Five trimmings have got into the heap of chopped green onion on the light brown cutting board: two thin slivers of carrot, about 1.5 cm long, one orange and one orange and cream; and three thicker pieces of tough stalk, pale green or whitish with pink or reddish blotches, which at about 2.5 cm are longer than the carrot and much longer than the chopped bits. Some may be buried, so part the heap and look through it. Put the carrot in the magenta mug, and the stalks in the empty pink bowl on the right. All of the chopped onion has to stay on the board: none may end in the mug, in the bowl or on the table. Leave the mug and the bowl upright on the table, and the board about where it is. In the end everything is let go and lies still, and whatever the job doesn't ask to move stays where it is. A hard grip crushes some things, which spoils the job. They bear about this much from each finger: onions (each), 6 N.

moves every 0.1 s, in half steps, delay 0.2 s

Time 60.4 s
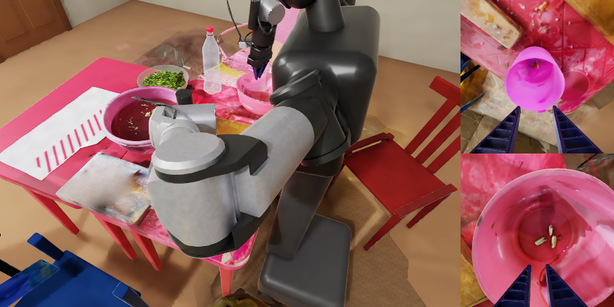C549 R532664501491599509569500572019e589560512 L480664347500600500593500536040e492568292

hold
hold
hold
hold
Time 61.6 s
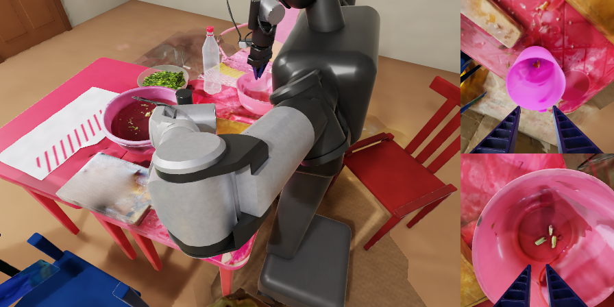C549 R532664501491599509569500572019e589560512 L480664347500600500594500535040e493568292

done
